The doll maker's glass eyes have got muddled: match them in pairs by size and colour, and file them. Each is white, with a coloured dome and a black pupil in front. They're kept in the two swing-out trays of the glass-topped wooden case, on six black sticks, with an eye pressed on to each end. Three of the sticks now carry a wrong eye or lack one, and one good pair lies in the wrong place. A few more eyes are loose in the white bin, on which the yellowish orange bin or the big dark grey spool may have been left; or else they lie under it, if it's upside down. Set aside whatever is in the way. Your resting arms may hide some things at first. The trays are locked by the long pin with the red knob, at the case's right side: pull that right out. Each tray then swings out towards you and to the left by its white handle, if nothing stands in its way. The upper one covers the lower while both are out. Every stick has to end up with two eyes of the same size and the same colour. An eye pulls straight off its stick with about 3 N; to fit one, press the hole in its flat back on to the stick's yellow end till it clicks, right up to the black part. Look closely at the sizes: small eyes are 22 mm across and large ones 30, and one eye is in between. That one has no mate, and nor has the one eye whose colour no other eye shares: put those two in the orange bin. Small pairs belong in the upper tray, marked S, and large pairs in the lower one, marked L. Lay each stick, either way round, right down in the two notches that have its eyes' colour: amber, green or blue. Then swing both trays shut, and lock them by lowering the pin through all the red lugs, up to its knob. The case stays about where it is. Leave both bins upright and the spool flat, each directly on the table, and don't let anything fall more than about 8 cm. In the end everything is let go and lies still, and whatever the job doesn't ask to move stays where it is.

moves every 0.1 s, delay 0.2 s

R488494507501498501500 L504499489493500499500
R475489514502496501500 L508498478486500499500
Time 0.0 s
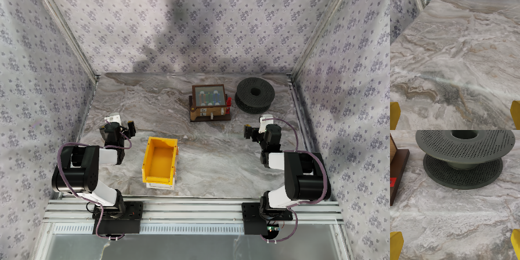C561 R573717379500547588600499500093 L406717383474546585596506526093

R471486517502495501500 L509494475485500499500
R468480521504494502460 L511485477486501499500
R470480521504495502460 L510482479486501499500
R470482519504494502466 L509480480487500499500
R468481520504494501485 L511477478488500499500
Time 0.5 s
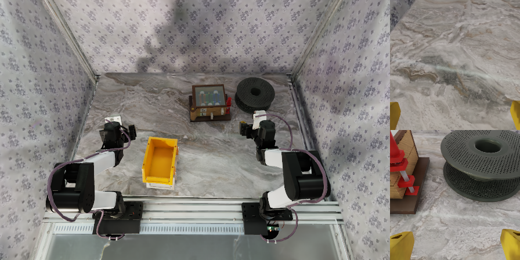C561 R562713384491544589599499510054 L409715375477558578597509522093

R467479520505494502492 L512477475487501499500
R469479520505494502500 L510478475488500500500
R471477522506495502500 L510474472488500500500
R473477524507496502500 L512472469487500500500
R476479521506496502500 L510474472488500500500
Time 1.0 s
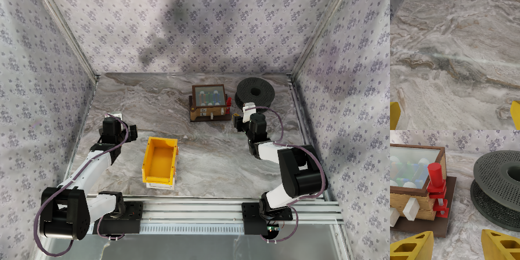C561 R549706391481538590598499521040 L415705369482568571598509517093

R484487519505498502500 L510473469487500500460
R491493518504500502500 L510475465485500500460
R494497517503501501500 L510475465486500500468
R494493514504501502500 L514476463485501500488
R495486512506501502500 L518480460482502499494
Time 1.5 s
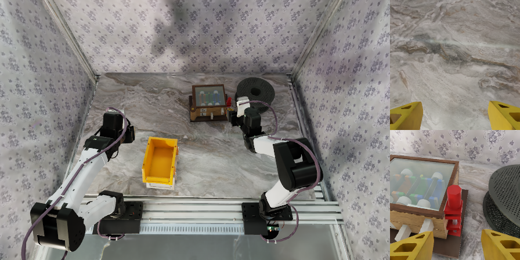C561 R544706396478538590597499524040 L422694360487578562599509510048

R496483510506501502500 L519483461481502499500
R496484510506501502500 L520486460480502498500
R496484509506501502500 L521490457479503498500
R497485509506501502500 L522490457480503497500
R497487508505501502500 L525491457480503496500
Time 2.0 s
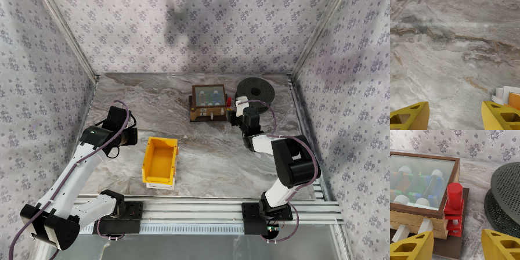C561 R543706397478537590597499524040 L432686349492588547600508502043

R499492505503501501500 L526494456479503496500
R500497502 L524497460481503496500
L521499463483503497500
L518500467486503498500
L516499472488504499500
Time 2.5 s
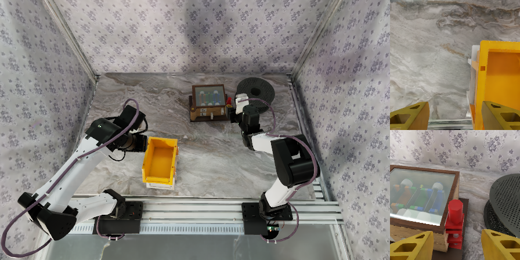C561 R543702399478533592597499523040 L443684337500595530600502493043

L511498478491502499500
L505502486494500500500
L501505491496499500500
L500508494497499501500
L499511495497500501500
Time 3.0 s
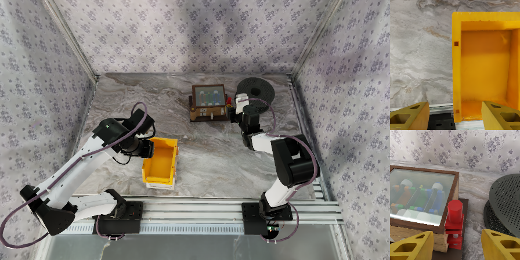C561 R543702399478533592597499523040 L448685332503597523599500489043

L500512496497500501500
L502510498
L503509500
L502508500
L502506499
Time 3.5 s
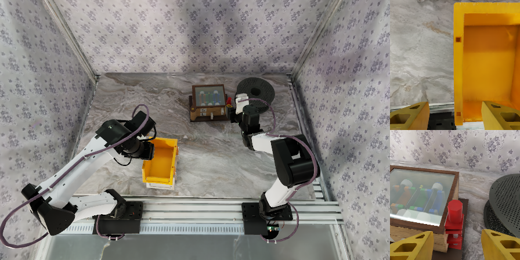C561 R543702399478533592597499523040 L448688332502598521599501489043

L501504498
L501503498
L501503497
L500503497
L500502497
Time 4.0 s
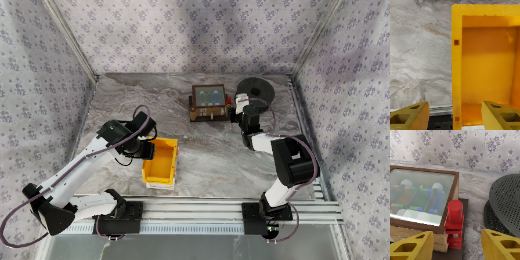C561 R543702399478533592597499523040 L448689332502598521599500489043

L500502498
L500501498
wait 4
R498504507 L501506504501501500500
R496508515500499501500 L502512508
R494510521 L503516510
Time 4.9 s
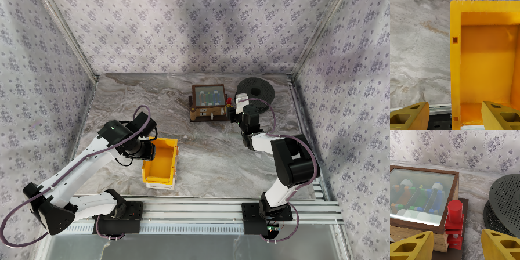C561 R543703399478533592597499523040 L448690331502598520599500489043

R493507524 L505515513503501498500
R493500526503500502500 L505515513503501498500
R493496528504500502500 L505516512504502498500
R495492520504500502500 L502518510502501498500
R497495511503500501500 L500518507502501499500
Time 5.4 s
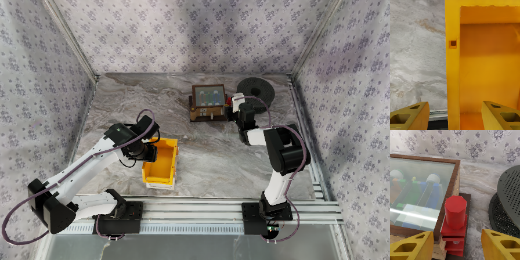C561 R541709408478536591597499523040 L449698332501598519599501488043

R499495504 L500510507
R499493503503500501500 L501504507
R499493503503500501500 L502498508503501499500
R499493503503499501500 L501498507
R499494503502499501467 L500498505502501499460
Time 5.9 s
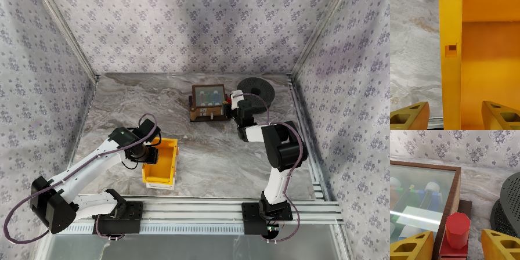C561 R540710410478536591597499523040 L449702333502598519599501488043

R499495503502500501467 L500498505502501499460
R500496502501500501484 L500498504501501499481
R500496502501500501491 L499499503501501500491
R500497502501500501491 L499499502501500500491
R500497502501500501491 L500499502501500500491
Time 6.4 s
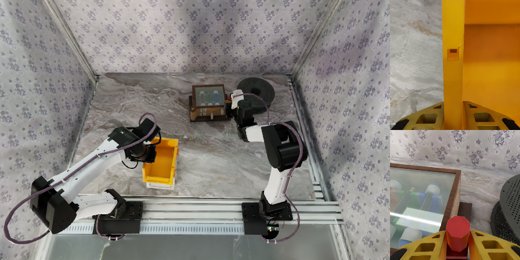C561 R540709410478535591597499523017 L450702334503598519599500487009

R500496502
R499497502
R499497502
R499497502
R500491499499500500490 L497489497499500501491
R501486495496500499490 L493479493497500503491
R501478495496500499490 L493469491497501503491
R502470494496500499490 L494463490496501503491
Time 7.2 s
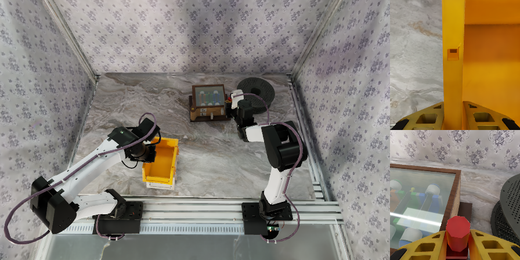C561 R540709410478536591597500523017 L450701334503598520599500487009

R502458493 L483463489497503502491
R502447492 L472463488498504501491
R502446492 L460469489498504500491
R502454492 L457471488499505499491
R502467492 L468478488499507499491
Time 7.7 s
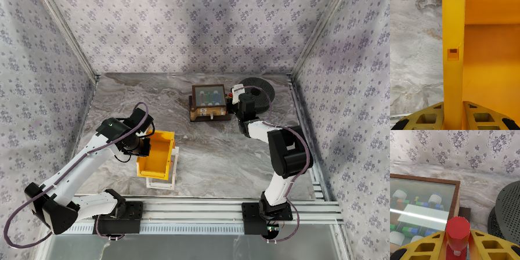C561 R540697410479538590597500523017 L443688336502598522599500488009

R502469491498500499490 L471490489498508499491
R503467490 L470500490497508499491
R503469489498500499490 L471503492498506498491
R508477485494501498490 L472507497500507499491
R511488482491501498490 L475510505504508499491
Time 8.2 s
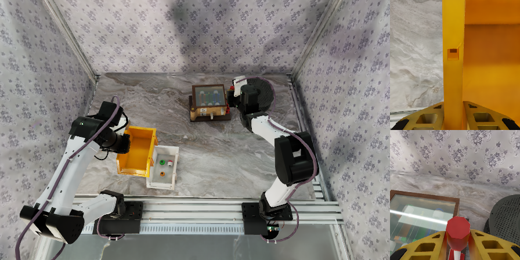C561 R540687410479538590597500523017 L426684336501598522599502490009

R514499479487501498490 L475510512507507499491
R514507475484501498490 L476514514507507498491
R514509473483501498490 L477518514505507498491
R512508471483500498490 L477523513503506498491
R509505475487500499490 L488517511503506498491
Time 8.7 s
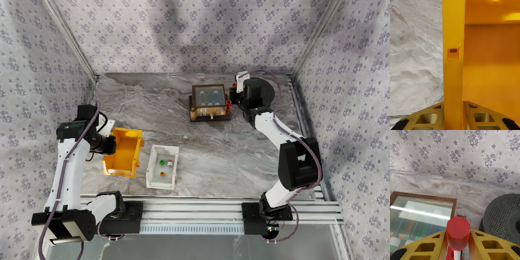C561 R543684408481546586598501521017 L412691338499597523599503490009

R511505472485500498490 L487519511503506498491
R513507469482501498490 L484522510504505498491
R515507467481501498490 L479525508503503498491
R517512464478502497490 L479529508503503498491
R518519460475502497490 L480530509503503498491
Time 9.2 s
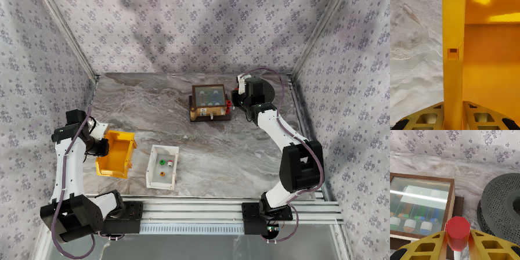C561 R545686403482559579598503520017 L402701339499598522599504489009

R516522461476501497490 L483527509503503498491
R518522458472502497490 L493528504501502497491
R520522455469502497490 L503530499500502496491
R521522453466503496490 L507522498500502495491
R522531450464503496490 L507512500501502495491
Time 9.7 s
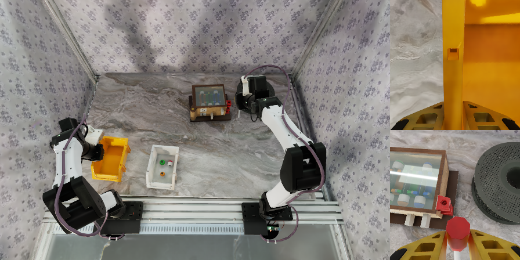C561 R550688396486574565599504517017 L395713339498598520599504490009

R522539445461502495490 L505502505503501496491
R522541443461501495490 L506500505503501497491
R522539443461501495490 L507500503502501496491
R521537443462500495490 L508501502501501496491
R522537443462501495490 L507501501501501496491
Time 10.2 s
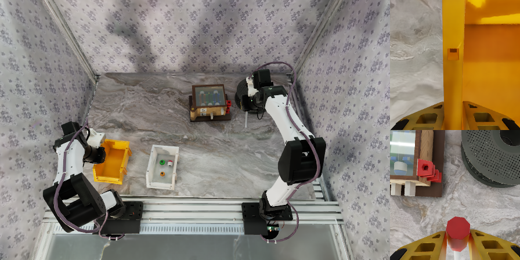C561 R557695388491591540599505510017 L395715338499598520599503489009

R524536443463501494490 L505501500
R525537442462502494490 L504501500
R526536442462501493490 L502500499
R525536442462501494490 L501500499
R524535441462501495490
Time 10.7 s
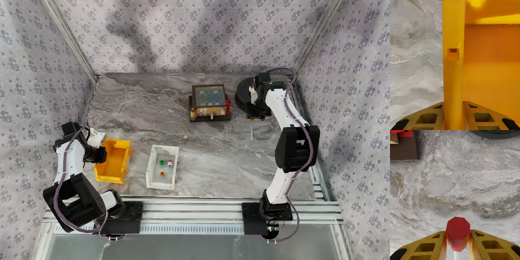C561 R564707379495599511600504503017 L396716339503598521599500489009

R520534444464500496490
R516533447466500497490
R511535452472498498490
R508537456477497498490
R506525459481497498490
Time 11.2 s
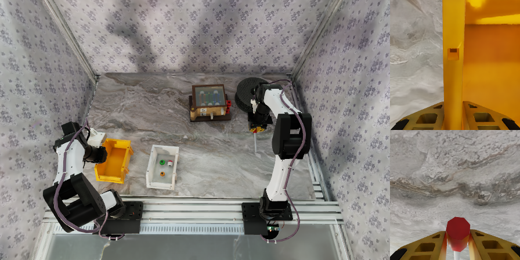C561 R569724372497599484600503497017 L396716339503598521599500489009

R506512468486497498490
R506499478490497498490
R506505477490497498490
R505513474489497499490
R505515472488497499490
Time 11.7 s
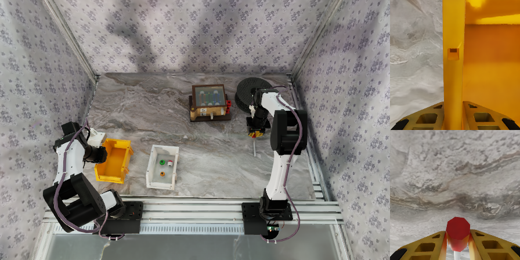C561 R569730372497598481600502497017 L396716339503598521599500489009

R505517470487497499490
R505516469486497499490
R505516469486497499490
R505515469486497499490
R505514469487497499490
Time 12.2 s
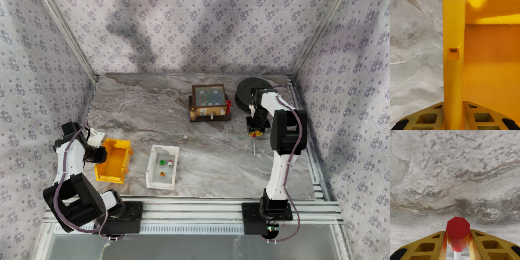C561 R569730372497598482600502497017 L396716339503598521599500489009

R505513468487497499490
R505512468487497499490
R505509471487498499516
R505505475489498499516
R505503478490498499512
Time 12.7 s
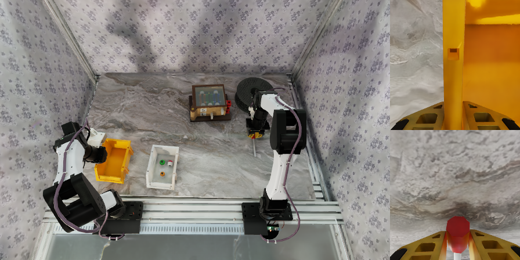C561 R569733370497598480600502498019 L396716339503598521599500489009

R503497483493499499500
R503496485494500499500
R502496485494500499500
R502496486494500499500
R501496490496500500500
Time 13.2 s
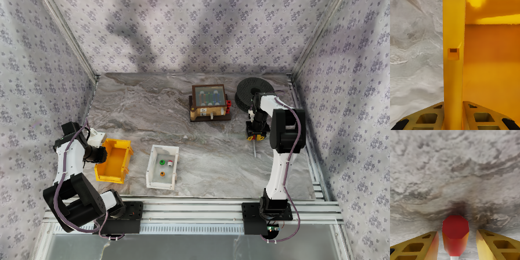C561 R570735367499597475600501500031 L396716339503598521599500489009

R499496495
R499497500
R498489503
R498482504
R498477505
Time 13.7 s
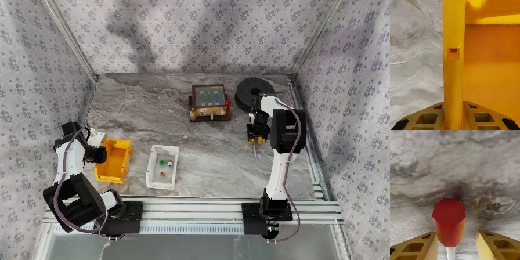C561 R571735364499595470600501500031 L396716339503598521599500489009

R498475508504500500500
R499474511506500500500
R498476511506500500500
R498476511506500500500
R498476511506500500500
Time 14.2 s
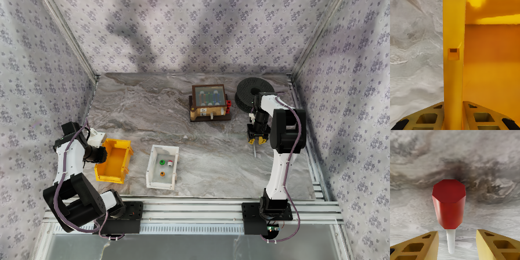C561 R571732362499594466600501500031 L396716339503598521599500489009

R499475510506500500500
R499476510507500500500
R498478511507500500500
R499480513508500500500
R499482513508500500500
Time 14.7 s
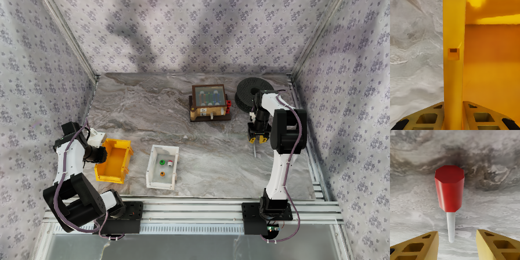C561 R571729361499594465600501499031 L396716339503598521599500489009

R499484513508500500500
R499484513507500500500
R498484513507500500500
R498484513507500500500
R499487510507500500500
R499491506504500500500
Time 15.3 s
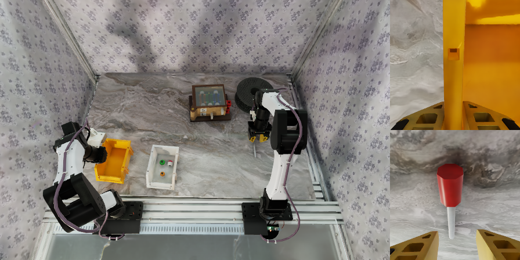C561 R571726363499595468600501500031 L396716339503598521599500489009

R499497503
R499501501
R499503500
R500503499
R500503500
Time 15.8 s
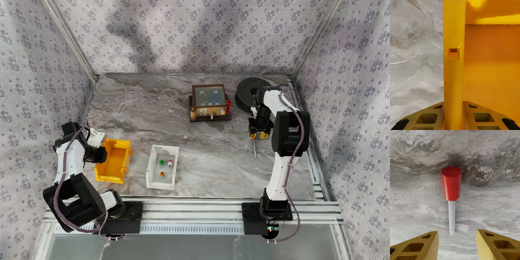C561 R571724365499596471600501500031 L396716339503598521599500489009

R500503500
R500503500
R500503500
R500503500
R500503500
R500503500
R500503500
R500503500
R500503500
R500503500
R500502500
R500502500
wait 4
L498508503501500501491
L497515506502500502491
L499520502500500501491
L501523497499500500491
L502517496
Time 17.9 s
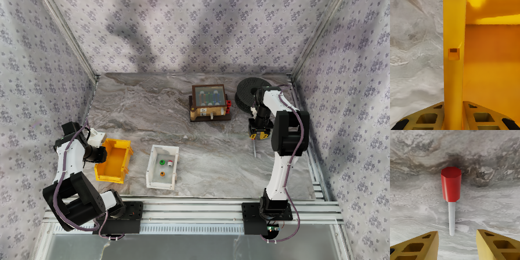C561 R571724365499596471600501500031 L396718339502598521599500489009

L501511498
L500507500
L501506499
L501507498
L501507498
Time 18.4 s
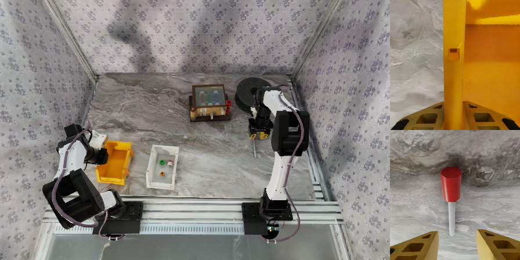C561 R571724365499596471600501500031 L396720339502598520599500489009

L501505498500500500523
L501503500500500500523
L500501500500500500518
hold
L501501499
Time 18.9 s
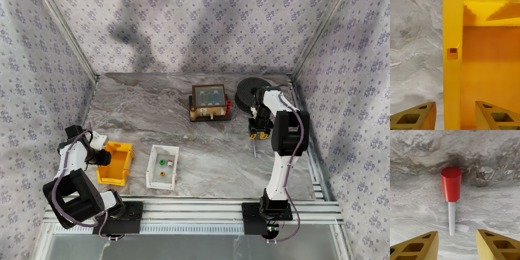C561 R571724365499596471600501500031 L396722339502598521599500489031

L501501499
L503489494
L504477490498500499500
L505466488
L504458488
L512461488501503499500
L522468486500506498500
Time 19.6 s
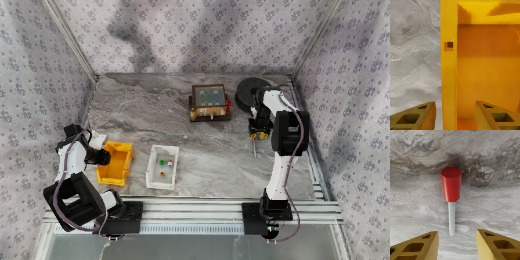C561 R571724365499596471600501500031 L396715338502598521599501489031

L534480481498508496500
L543488479498510495500
L539492480498507495500
L541494479498508496500
L543494479499509497500
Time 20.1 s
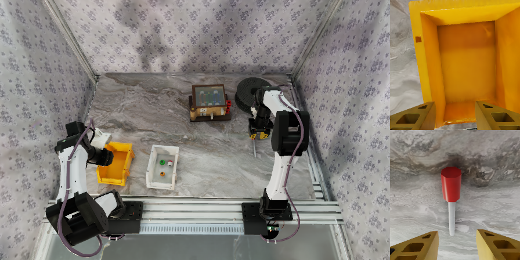C561 R571724365499596471600501500031 L406708334504597523597502477031

L538494482499508498500
L537494483501508499500
L537495485501508500500
L527497487500505500500
L526496494503503499500
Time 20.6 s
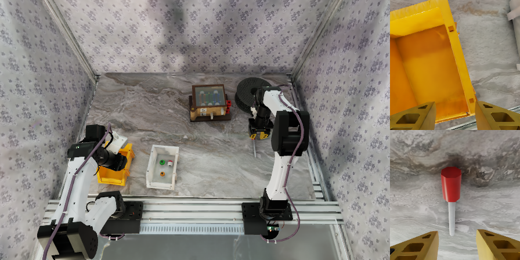C561 R571724365499596471600501500031 L423706330510596525591501458031

L527496500506502499500
L529495502507504499500
L532497503507505498500
L531499503506504498500
L532502501504505498500
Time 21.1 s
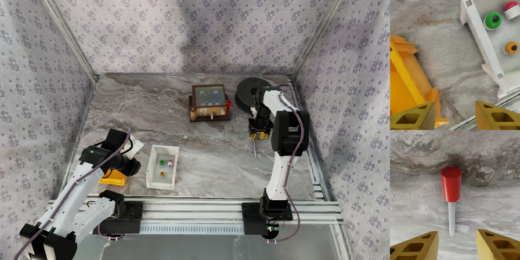C561 R571724365499596471600501500031 L436706327515595526584501446031

L528501500503505498500
L523501501503503498500
L519500501503503498500
L516500501503502498500
L513499502503501498500
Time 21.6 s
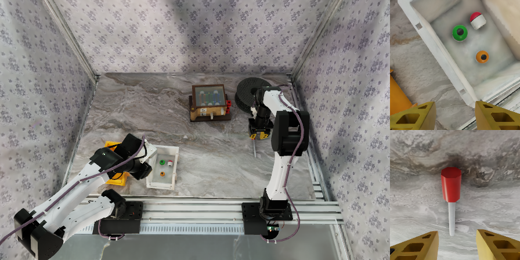C561 R571724365499596471600501500031 L448708324520595524576500435031

L511499502502501498500
L510498502502501498500
L510498502502501498500
L511498501502502498500
L510499501502502498500
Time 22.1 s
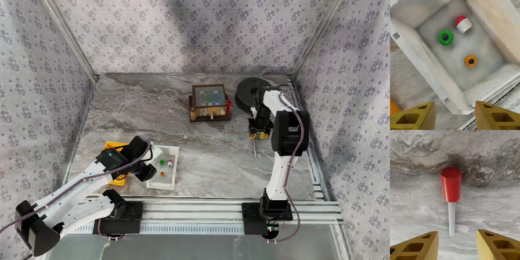C561 R571724365499596471600501500031 L452708323522595523573500432031

L508498502
L505498503
L503497503
L503497503
L503498503
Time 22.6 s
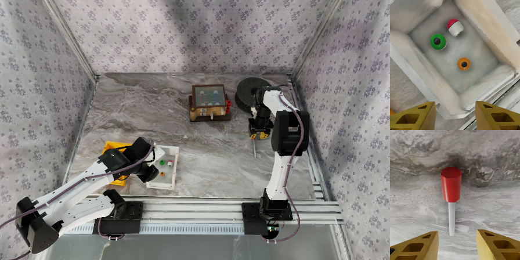C561 R571724365499596471600501500031 L453709322523595523571499430031

L503497503
L502498502
L501498502
L500498502
L500498501
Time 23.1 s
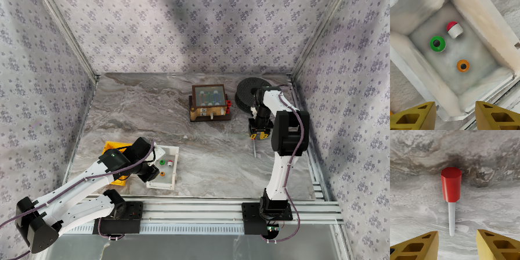C561 R571724365499596471600501500031 L454708323524594523572499430031

hold
hold
L509493512504497498500
L518487522507493496500
L526481532509490494500
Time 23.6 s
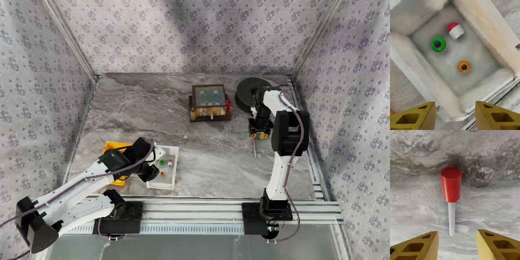C561 R571724365499596471600501500031 L454708323524594524572500431031

L525479531510490494500
L528479534510489493500
L530480535510487494500
L534480540510485493500
L529482534509487494500
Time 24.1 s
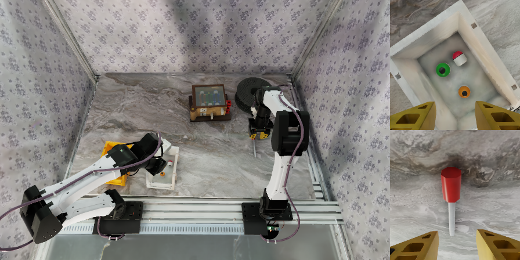C561 R571724365499596471600501500031 L463705332524591534579502439031

L528484534509488494496
L530484535508488495500
L535485539508488495500
L529487534507490495500
L528489533508489495500
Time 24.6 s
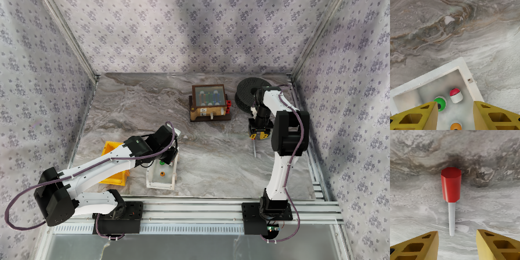C561 R571724365499596471600501500031 L475702344521588543587503451028

L529490535508488495500
L533491537508487496500
L535494539509487495500
L534495539509486495500
L532497538509486496500
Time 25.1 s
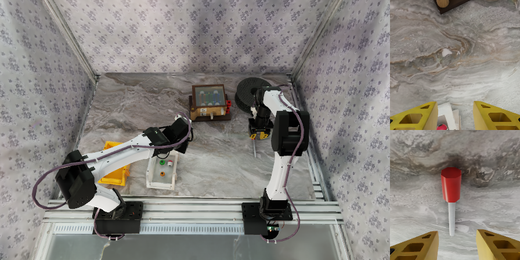C561 R571724365499596471600501500031 L486702355518584551593503463028

L532499538509486496500
L531501538509486496500
L529502536508486496500
L529505536508486497500
L529507536508486497500
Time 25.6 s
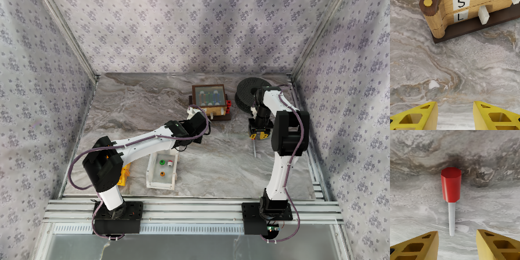C561 R571724365499596471600501500031 L499704368512579560597502477028

L528508534508487498500
L525514532506486500500
L523518532505486502500
L516518525503488504500
L512519521503489504500
